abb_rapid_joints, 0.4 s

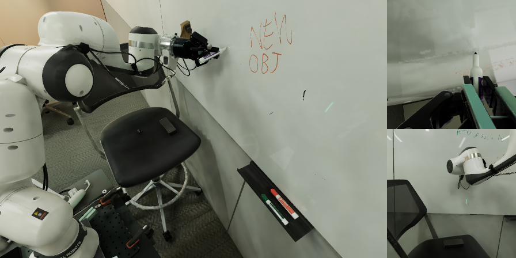R joints 32 28 -3 -85 -91 80 -146, 699 74 497, 34 -94 9, -22 1 98, 18. Camera 191 -412 812, 45 54 -71, 77 -64 0
MoveAbsJ [32.2,28.4,-3.1,-85.0,-90.7,79.7,-146.0], vmax, fine, tool0;
g_MoveTo 17.7;

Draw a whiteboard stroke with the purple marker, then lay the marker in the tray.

MoveAbsJ [31.5,28.0,-3.0,-85.9,-89.7,81.3,-145.1], vmax, fine, tool0;
g_MoveTo 0.2;
